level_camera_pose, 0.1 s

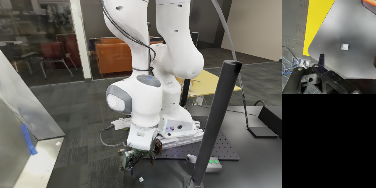R 2 492 351, -7 100 -6, 86 9 50, 85. Camera 556, 0 47 88, 100 0 0
R501623338493600494586509550085

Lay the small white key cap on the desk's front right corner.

R499626337495600495586507550043
